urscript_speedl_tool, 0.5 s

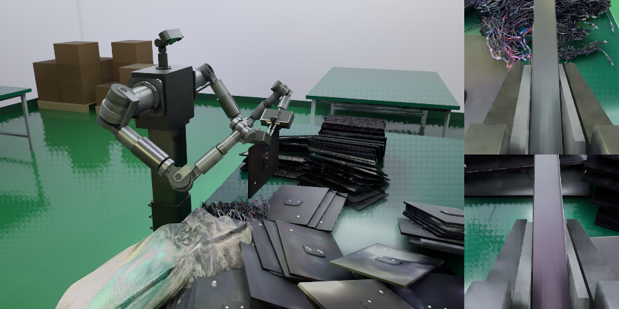R 132 609 1818, 39 53 76, 89 -1 -45, 9. L 186 600 1926, -38 51 -77, -89 1 45, 9. Camera 905, 0 34 94, 100 0 0

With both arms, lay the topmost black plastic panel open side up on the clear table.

speedl(in_tool([-0.013, -0.020, 0.043, 0.25, -0.01, 0.40]), a=5) # right
rq_move(255) # right
speedl(in_tool([-0.044, 0.019, -0.006, -0.23, 0.01, -0.41]), a=5) # left
rq_move(255) # left
